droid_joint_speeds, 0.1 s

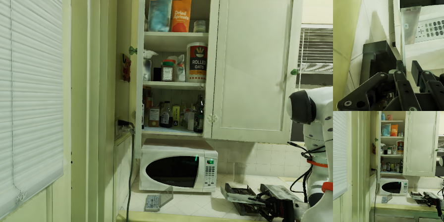R joints -36 22 -19 -145 101 97 -62, 441 -219 72, 89 40 -20, 28 -13 95, 19. Camera -94 486 553, 92 -39 -6, -39 -92 4

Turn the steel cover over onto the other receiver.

[0.00, -0.02, -0.01, 0.00, -0.02, 0.01, 0.02, 1.00]
